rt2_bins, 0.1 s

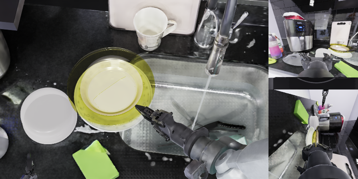R 588 -132 84, 76 57 -31, 25 18 95, 8. L 531 196 117, 95 -17 -26, -18 -98 1, 89. Camera 185 -27 1154, 39 -9 -92, -23 -97 0

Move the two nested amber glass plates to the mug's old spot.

0 132 130 132 128 128 128 255 128 128 128 128 128 128 0
